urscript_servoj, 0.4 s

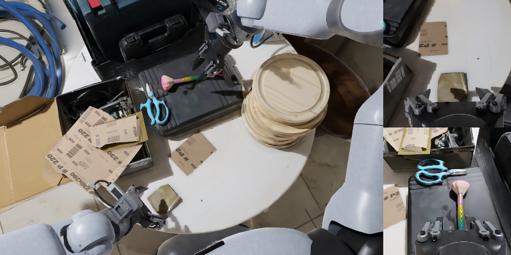R joints -128 -58 50 74 82 6 -48, 555 -214 118, 9 49 -86, 98 -19 0, 41. L joints 138 42 -64 -131 -75 20 -14, 273 48 69, 14 -48 -87, -96 -27 0, 89. Camera 129 13 1021, 29 -15 -94, -44 -90 0
servoj([-2.2301, -1.0073, 0.8713, 1.2892, 1.4250, 0.1096, -0.8344]) # right
rq_move(137) # right
servoj([2.4112, 0.7272, -1.1190, -2.2932, -1.3125, 0.3459, -0.2472]) # left
rq_move(1) # left

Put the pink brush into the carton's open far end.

servoj([-2.3406, -1.0419, 0.8924, 1.1938, 1.4428, 0.1279, -0.8160]) # right
rq_move(139) # right
rq_move(0) # left
